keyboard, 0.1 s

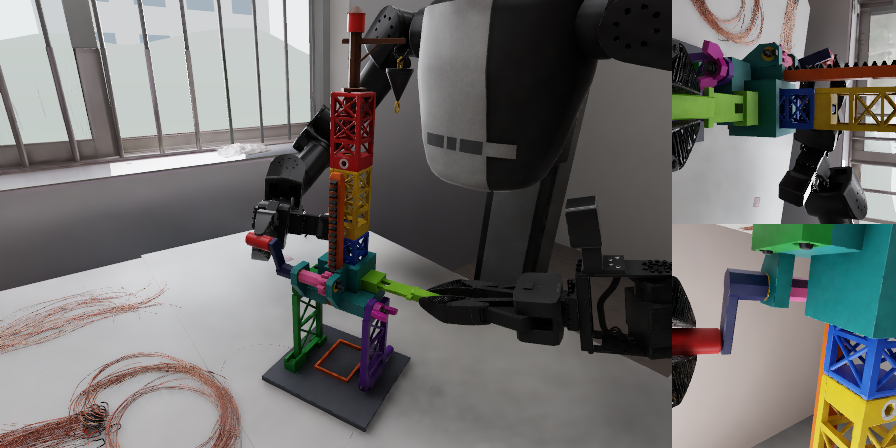R -113 244 533, 1 -22 -98, 14 -97 22, 20. L 134 304 472, -83 25 51, 52 0 85, 18. Camera 479, 0 38 93, 100 -1 0

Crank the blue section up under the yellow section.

R> x13 L> a2 f1 w1 x15
